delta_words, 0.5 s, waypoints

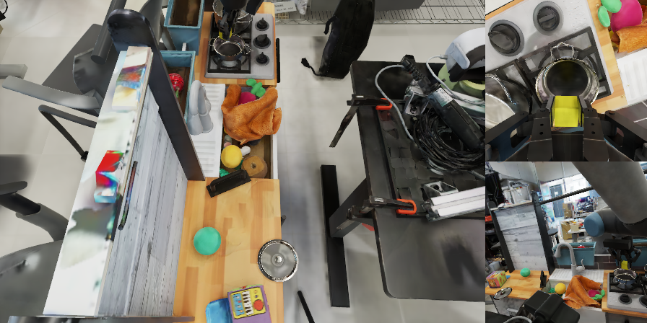R -40 659 764, -15 99 7, -41 0 -91, 27. Camera 886, 0 90 44, 100 0 0

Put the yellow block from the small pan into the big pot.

R right 4 up 21 away 33 ccw 9 tipleft 2 close 27
